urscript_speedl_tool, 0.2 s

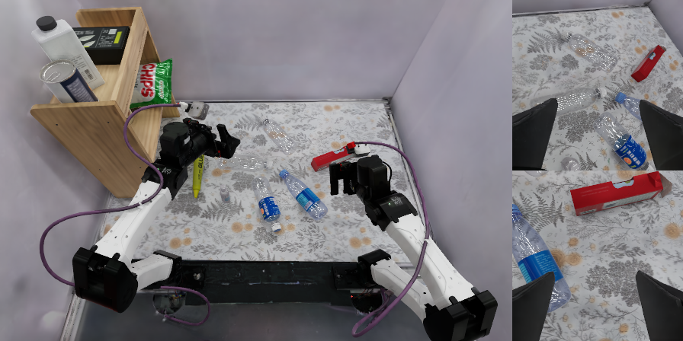R 272 781 437, -9 57 82, 99 -6 16, 87. L -101 676 516, 55 26 80, 82 -33 -46, 91. Camera 961, -1 86 51, 100 1 0

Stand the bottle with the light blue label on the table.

speedl(in_tool([-0.084, -0.136, 0.073, 0.44, -1.11, -0.50]), a=5) # right
rq_move(15) # right
speedl(in_tool([0.000, 0.000, 0.000, 0.00, 0.00, 0.00]), a=5) # left
rq_move(0) # left
